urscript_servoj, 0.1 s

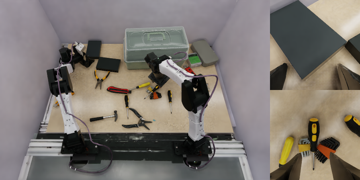R joints 31 118 96 -61 22 74, 374 -134 85, 26 -27 -93, -72 -69 0, 49. L joints 15 151 106 20 51 21, 636 350 19, 74 -60 -29, -63 -77 -2, 92. Camera -159 14 975, 48 -1 -88, 0 -100 1
servoj([0.5346, 2.0653, 1.6769, -1.0628, 0.3920, 1.2898]) # right
rq_move(119) # right
servoj([0.2630, 2.6310, 1.8435, 0.3558, 0.8954, 0.3671]) # left
rq_move(1) # left

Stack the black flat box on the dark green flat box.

rq_move(117) # right
servoj([0.2664, 2.6965, 1.8868, 0.3210, 0.8886, 0.3718]) # left
rq_move(0) # left
